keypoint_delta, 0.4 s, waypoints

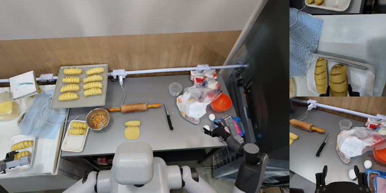R 382 916 379, -37 57 73, 89 -1 46, 70. L -766 1043 235, -13 86 50, 21 51 -83, 47. Camera 1144, 0 84 54, 100 0 0

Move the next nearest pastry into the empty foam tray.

L500512503504508484496495510
